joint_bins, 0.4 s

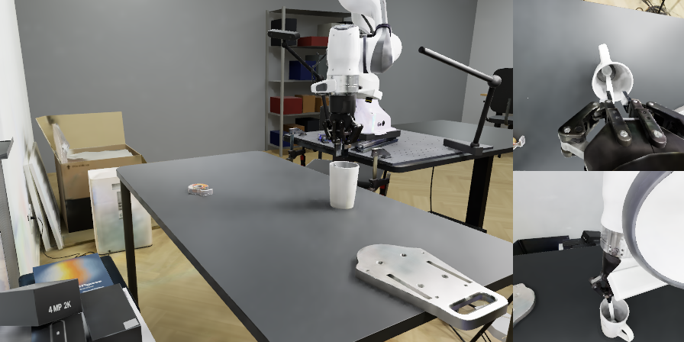R joints 31 27 6 -120 -1 148 33, 457 359 167, -3 3 -100, -9 100 3, 24. Camera 1274 1206 417, -51 -82 -26, -85 53 0

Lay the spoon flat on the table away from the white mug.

127 128 129 127 126 129 129 66
